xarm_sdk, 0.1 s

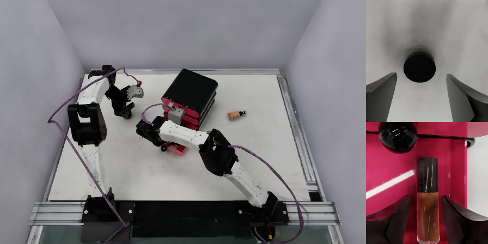R 332 33 51, 63 -44 -64, -47 -87 13, 41. L 465 293 61, 8 -40 -91, -97 -25 2, 71. Camera -147 7 965, 51 0 -86, 0 -100 0
right.set_servo_cartesian([331.6, 33.4, 51.3, 168.2, -48.8, -19.4])
right.set_gripper_position(394)
left.set_servo_cartesian([464.8, 292.5, 61.1, 178.5, -24.3, -74.6])
left.set_gripper_position(679)

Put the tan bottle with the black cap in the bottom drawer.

right.set_servo_cartesian([321.4, 14.4, 98.2, 162.2, -41.6, -11.2])
right.set_gripper_position(382)
left.set_servo_cartesian([464.8, 292.5, 61.1, 178.4, -24.3, -74.6])
left.set_gripper_position(684)
